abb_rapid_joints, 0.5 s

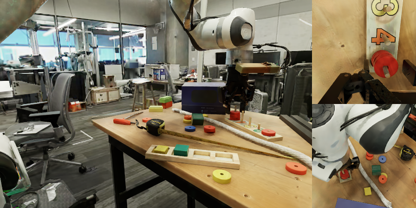R joints 6 44 -2 -73 2 117 -61, 743 59 45, 0 -1 -100, -90 44 -1, 52. Camera 63 -305 233, 62 75 -21, 77 -64 -2
MoveAbsJ [5.8,44.2,-1.9,-73.4,2.4,117.3,-60.7], vmax, fine, tool0;
g_MoveTo 52.5;

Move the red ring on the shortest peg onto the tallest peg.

MoveAbsJ [-0.4,33.6,-2.3,-87.2,2.7,120.0,-68.8], vmax, fine, tool0;
g_MoveTo 51.9;
